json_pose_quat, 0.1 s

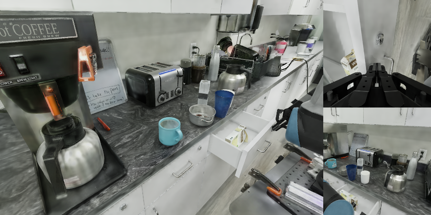R 292 -168 -52, 33 48 -81, -88 -14 -45, 1. Camera 47 639 425, 75 -44 -49, -52 -85 -2
{"arm": {"position": [0.292, -0.168, -0.052], "rotation": [0.305, -0.756, 0.578, 0.014], "gripper": 0.001}}

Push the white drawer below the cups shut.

{"arm": {"position": [0.309, -0.164, -0.056], "rotation": [0.323, -0.754, 0.571, 0.001], "gripper": 0.000}}
